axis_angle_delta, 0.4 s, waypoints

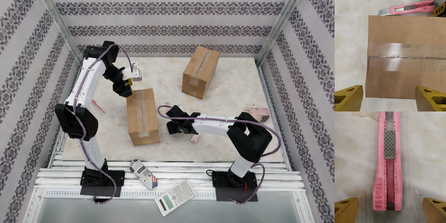R 264 -48 32, 44 16 -89, 34 -94 0, 66. L 353 176 228, 7 -41 -91, -98 -20 1, 51. Camera -173 -6 934, 50 1 -87, 1 -100 -1

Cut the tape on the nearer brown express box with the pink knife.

right position: 0.5 0.1 -2.1; rotation: 0.42 -0.54 0.73 1.2; gripper: 6.6
left position: 0.0 0.1 0.0; rotation: -0.12 -0.72 0.69 0.3; gripper: 5.2
